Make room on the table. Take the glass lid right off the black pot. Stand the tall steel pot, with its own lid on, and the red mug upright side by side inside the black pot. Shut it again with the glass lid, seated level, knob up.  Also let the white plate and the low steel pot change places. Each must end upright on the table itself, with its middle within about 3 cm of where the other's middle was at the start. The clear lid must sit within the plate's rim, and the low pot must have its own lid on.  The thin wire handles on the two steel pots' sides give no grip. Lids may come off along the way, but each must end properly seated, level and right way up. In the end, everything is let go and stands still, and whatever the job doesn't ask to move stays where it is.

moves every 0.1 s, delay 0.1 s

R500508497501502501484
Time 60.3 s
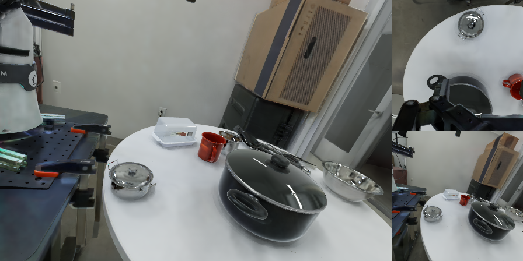C521 R491479359502599489485511598080e370406356

R501516495501503501484
R502538488502509503488
R504556482503516504500
R505574476503524507500
R506583473504529509500
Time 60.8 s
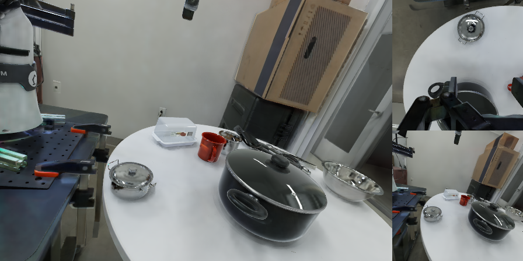C521 R491496354496600491500509600066e378404357

R507588473505533510500
R508589474506536510500
R509589475506537510500
R509588475507537510500
R509588478507534509500
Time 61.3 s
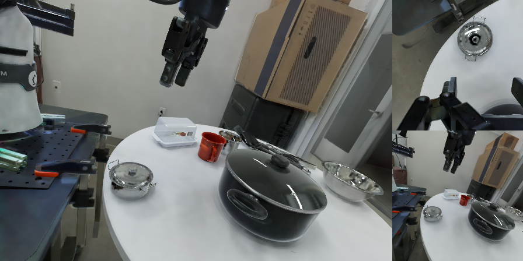C521 R492528345482598504540504591066e403400357

R509589480507532508500
R510580485505524506500
R510571490504517504500
R511553494503510502500
R510538497503506500500
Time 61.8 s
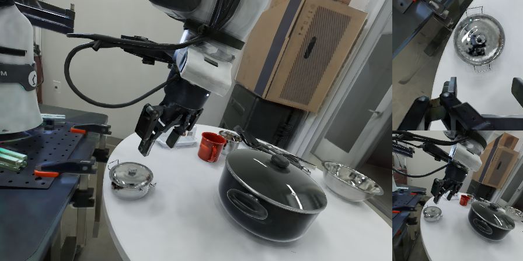C521 R492556341478597514562502578066e427403354

R510520498502503499500
R510508498
R509500499
R508498500
R507498500
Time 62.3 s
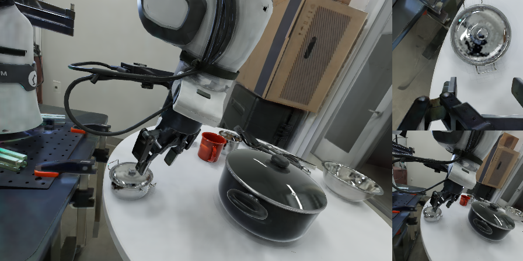C521 R493560340479597515563502577066e435406353

R506498500
R505498500
R503499499
hold
hold
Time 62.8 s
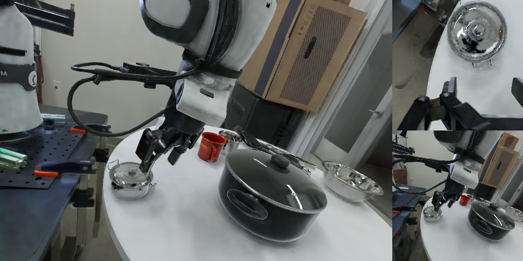C521 R494559340480597516564500577066e435406353

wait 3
R499506501
R499512501
R498527501
R498540500
R498548499
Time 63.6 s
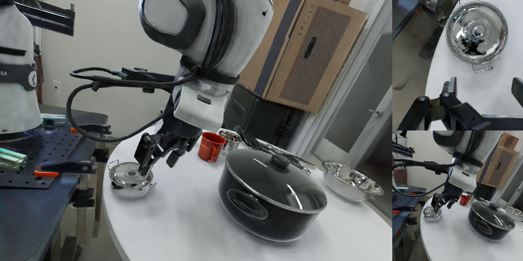C521 R494564341480597517564500577066e439408353

R497550499
R499541499
R500531499
R498520503
R494512506
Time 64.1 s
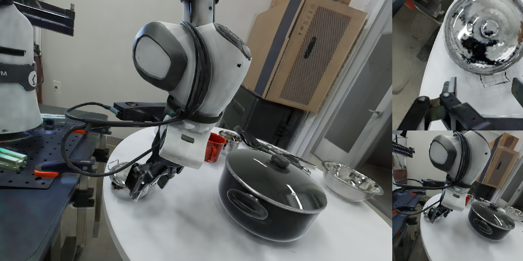C521 R492579342479596517564501577066e450415352

R490506510
R486501512
R481499516499505498500
R478497520499510498500
R475495526499518499500
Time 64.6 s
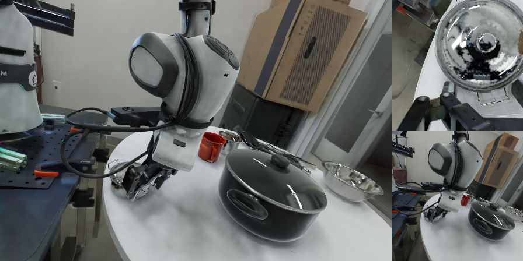C521 R488582348480596519568500574066e452416352

R473493531499524499500
R475492533498528499500
R476491533497530499500
R479492532497531500500
R481493531497531500500
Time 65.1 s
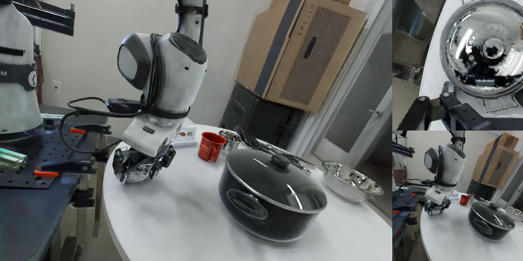C521 R481583362488596526589499546066e451415354

R485495531497531500500
R488498531497531500500
R492499530497529501500
R494501528497527501500
R498500521497520501500
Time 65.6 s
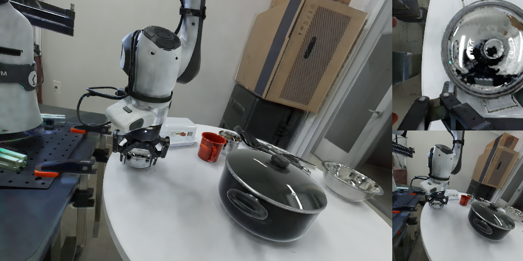C521 R478582376497596528599499514066e451415355

R502499515498514501500e505503506
R503500504498508501500
R502500497497505500500
R500501495497504500500
R499501495497502500500
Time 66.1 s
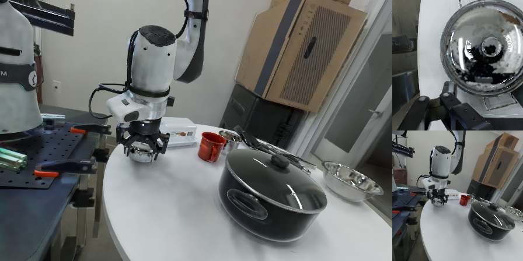C521 R479581381500596529600500501066e453416356

R499501494497501500500
R499501494497500500500
R499501495497500500500
R499500496
R499500497
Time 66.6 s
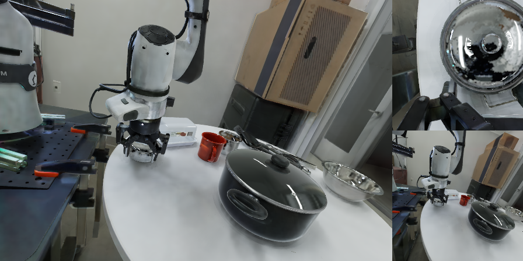C521 R479582380500596526600500502066e453417356

R500500498
hold
hold
hold
hold
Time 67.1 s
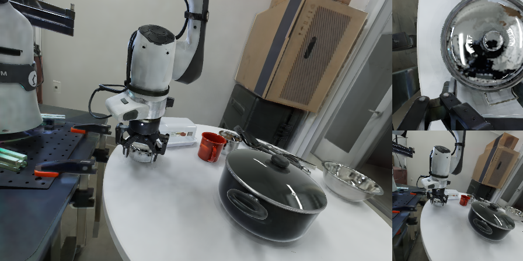C521 R479582379500597526600500501066e453417357

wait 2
R500496492
R500493483
R500478481
R497462482
R502443488500497500500
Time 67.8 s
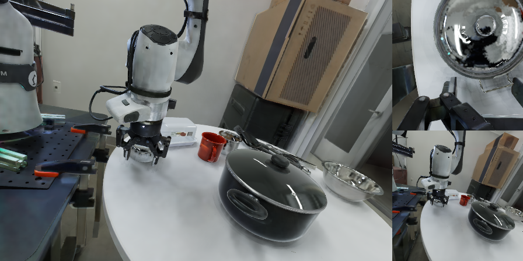C521 R481580374500597525600500500066e448414357

R507429493499495500500
R527427493497492500500
R543431490495490500500
R557442485493488500500
R567453482492486501500
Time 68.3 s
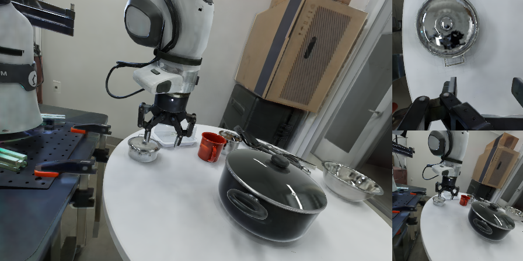C521 R497557372500598521599497511066e430404360

R575462481492485502500
R579468479491484502500
R582472478491484503500
R584476478491483503500
R586478478492484503500
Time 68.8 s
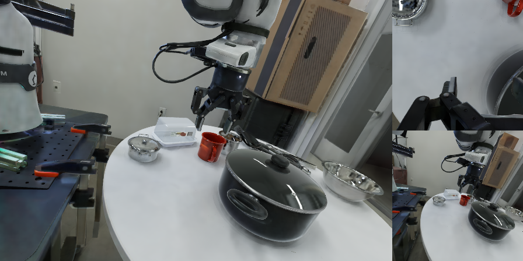C521 R527541366501599510595496531066e433405358

R588479478492485502500
R584481479493486502500
R580484480493487502500
R564493483495489503500
R550500485496491504500
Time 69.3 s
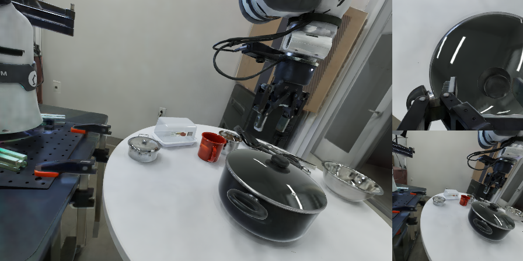C521 R559530361503600503589496545066e448413355

R530520487497493504500
R515536489497495504500
R505541490497496504500
R502538492497496503500
R503524492497497502500
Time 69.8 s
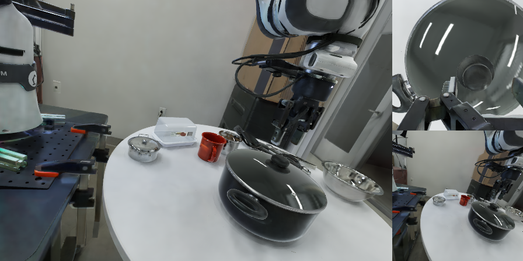C521 R564540361501600502588498547066e456419354

R503512492498497501500
R503504492498497501500
R502501491498497501500
R501501492498497501500
R500502492498497501500e502501503
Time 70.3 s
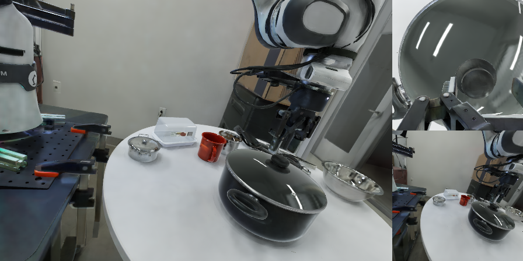C521 R565542360501600502588498548066e459422354

R499503493498498501500
R499502495
R499501499
hold
hold
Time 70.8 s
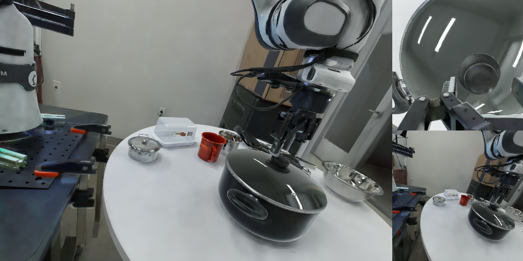C521 R565543359500600500587500549066e459422355

hold
hold
R501506497
R503512495
R503517496
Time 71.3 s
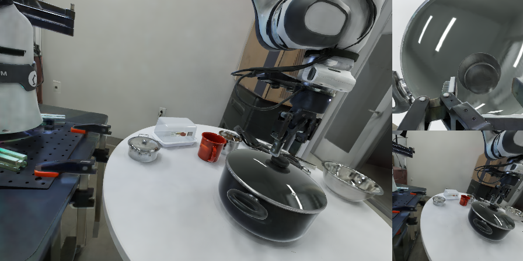C521 R565544358499600500587501549066e460423355

R503520497
R504515499
R505509500
R505504501
R505501501
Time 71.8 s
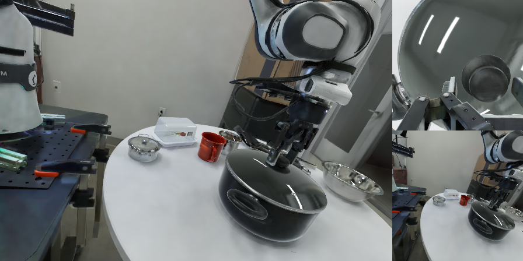C521 R564549357498600500587502549066e462425355

R505500501500499498460
R503501500500500499460
R502501500500500499460
R501502500500500499460
R501492500500500500460
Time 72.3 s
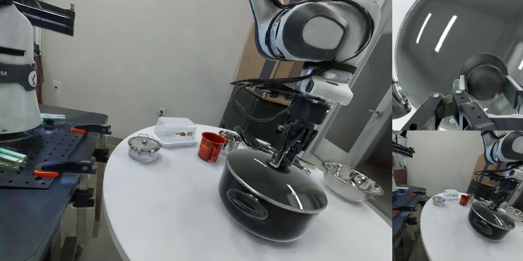C521 R565548357499600500587501549044e462425355

R501482500500500500460
R494466498500499500460
R486450497500498500490
R459442491500495500490
R433438485500493501490
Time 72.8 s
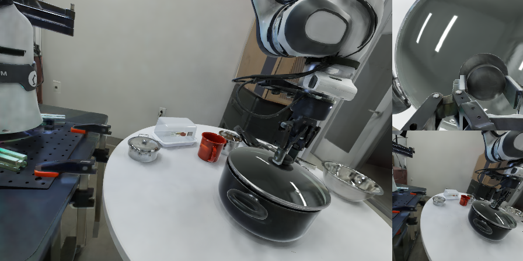C521 R564541356501600499585500552044e455419355

R406445481501490501490
R389453480501489502490
R382462481502488501490
R381467482502487500490
R385471484502486498490
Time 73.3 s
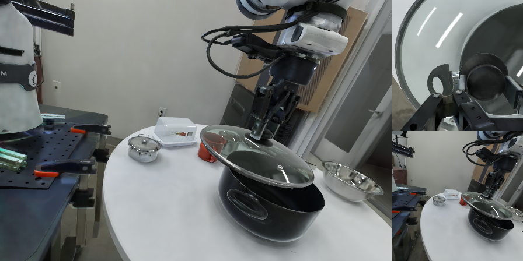C521 R536530347497600499577503564044e434407356

R389473484501486497490
R405477487501489497490
R419481489501491497490
R439504494501491496490
R453526496501491496490
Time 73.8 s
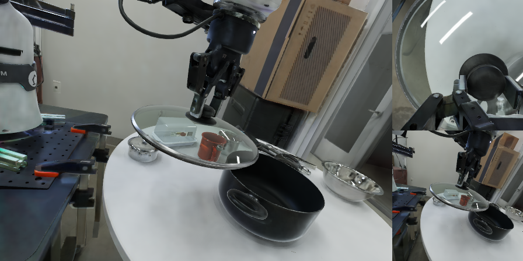C521 R506526341497600499565503576044e412400359

R466555498501490497490
R474575499501490498490
R482585498501490499490
R489589497501490500490
R494577496501493501490
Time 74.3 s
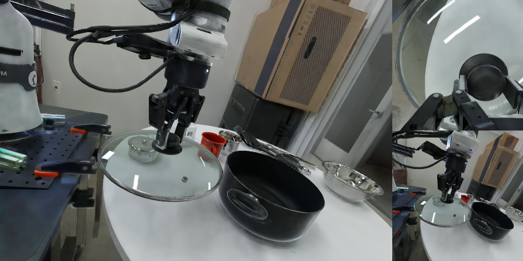C521 R496555341500600500554500584044e422403356

R498565495500495501490
R501546494500497500490
R504531494
R499517496
R495508497
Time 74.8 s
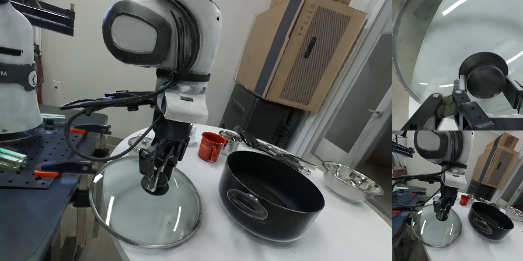C521 R496572341500600500550500587045e441409350

R496501498
R499497498
R500494497
R500494498
R500494499
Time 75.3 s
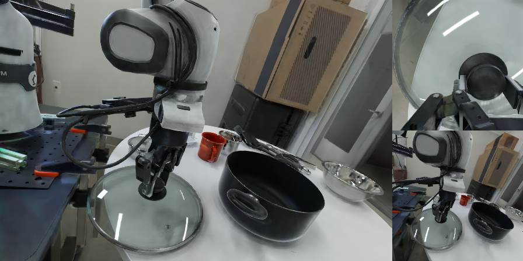C521 R496573340500600500550500587044e443410350

R499495500
R499495500
R498496500
R497497500
R496498501
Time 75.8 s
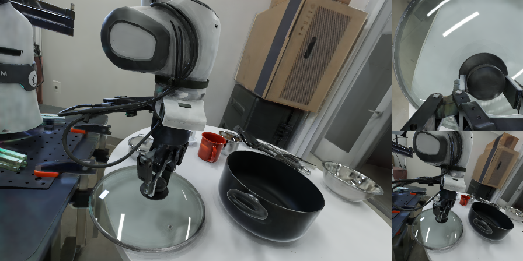C521 R497572340501600500551500586044e442410350

R495499501
R496500501
R497500500
hold
hold
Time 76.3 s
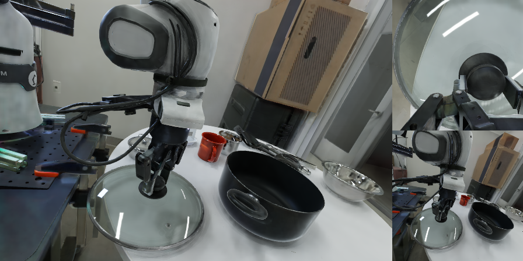C521 R496571340500600500551500586044e441410350

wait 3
R499503501
R497507502
R497507502500500500520
R498506501500500500520
R500505501500500500520
R500505500500500500513
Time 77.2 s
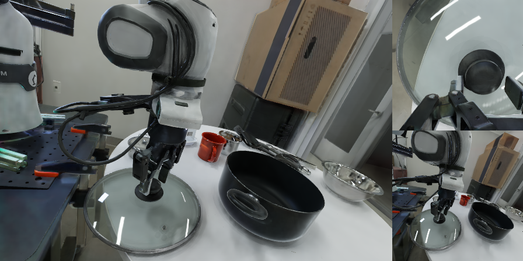C521 R495571340500600500551500586060e441409350

R499496501
R499487501
R505473512500499500460
R511462523500497500460
R524461546501494500464
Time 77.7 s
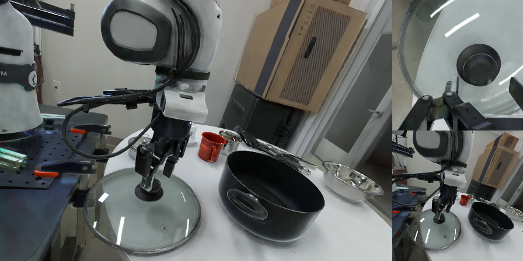C521 R498564343500600499548501588046e436407353

R534464564501491501474
R544473579501489501483
R550482586502488501493
R553491588502487502500
R554498587502486503500
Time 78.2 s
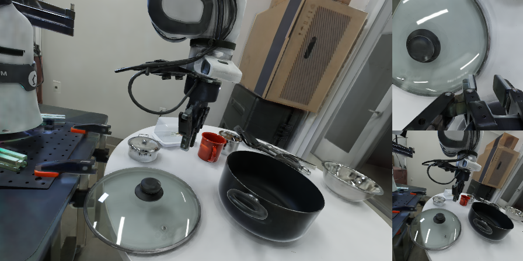C521 R513551370502600498533501594025e432405360

R557504586502485503500
R558508586502484503500
R559511587502484504500
R560512588502484504500
R561512589502485504500
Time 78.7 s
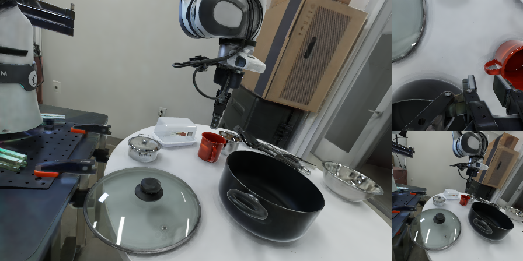C521 R529546397503600499515501599025e441409366

R561513590501486504500
R559516588501487504500
R556518586501489504500
R547524572502492504500
R539529560502495504500
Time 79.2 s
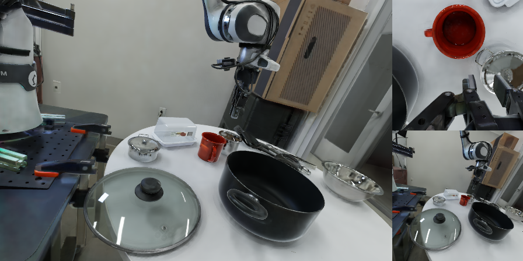C521 R549543428502600499497501600025e456421373

R526544540501497503500
R516557525501498503500
R509559516501499503500
R506557513
R506543513
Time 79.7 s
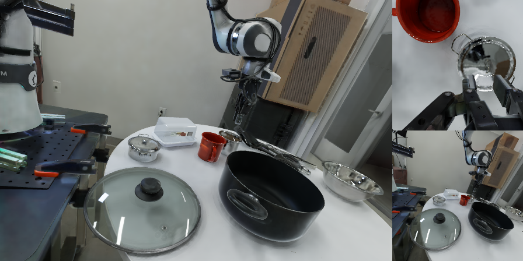C521 R553553432500600499495501600025e464429377

R505531514
R504523514
R503519514
R503519513
R502519511
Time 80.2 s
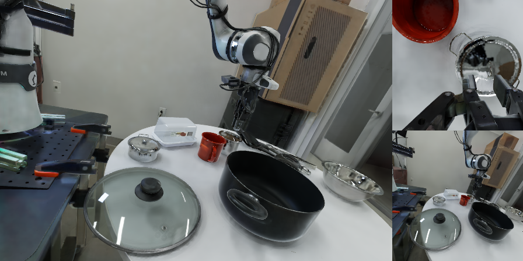C521 R554557434500600499495501600025e466433378

R501516508
R501510504
R501503501
R501497499
R500495499
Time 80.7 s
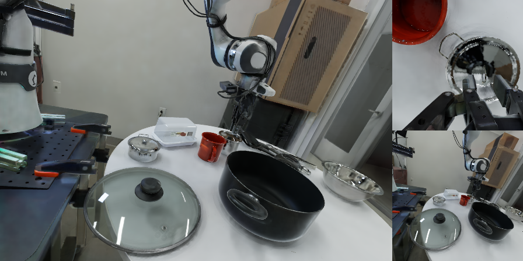C521 R555562436500600500495500600025e468437380

R498496499
R496497499
R496497499
R496498499
R496498499
R496498499
R496498499
R494501500
R493506501
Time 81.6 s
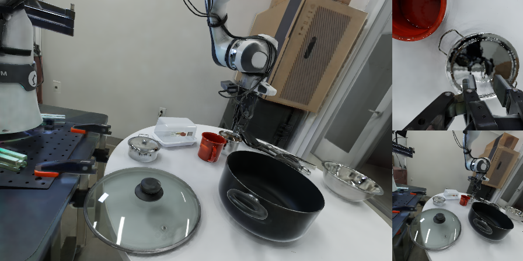C521 R555561436500600500496500600025e468437380

R493509501
R495512501
R497510501
R499509502
R501507502500500500475
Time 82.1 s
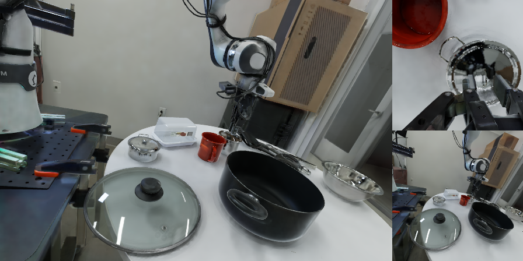C521 R553563436499600500495500600025e468436380

R502507503500500499475
R502507503500500499478
R502507503500500499488
R502498502
R502489502
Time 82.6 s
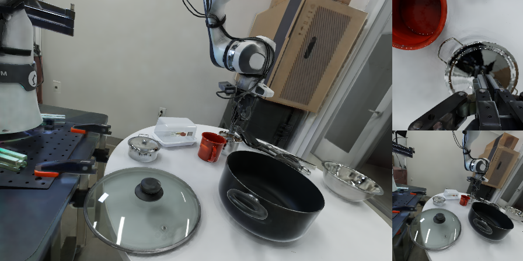C521 R553563436499600500495500600001e468436380

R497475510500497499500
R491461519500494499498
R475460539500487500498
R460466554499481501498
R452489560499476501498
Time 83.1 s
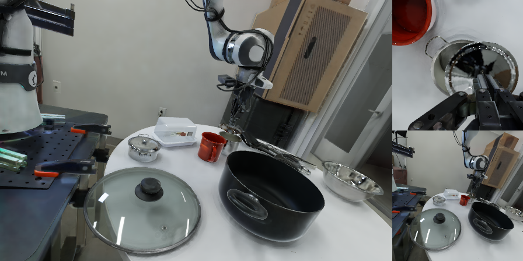C521 R547554450500600502484498599000e465434383

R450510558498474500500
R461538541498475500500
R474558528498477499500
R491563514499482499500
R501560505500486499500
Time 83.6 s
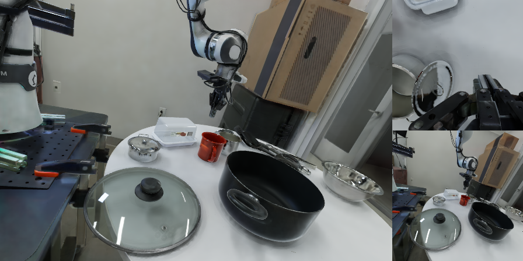C521 R531566465498600500461499592000e464437390

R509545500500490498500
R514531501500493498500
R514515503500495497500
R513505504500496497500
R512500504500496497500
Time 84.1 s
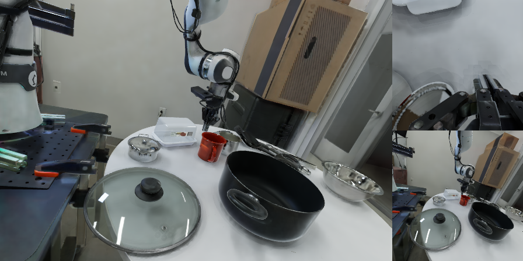C521 R531579464497600500456499590000e468445392

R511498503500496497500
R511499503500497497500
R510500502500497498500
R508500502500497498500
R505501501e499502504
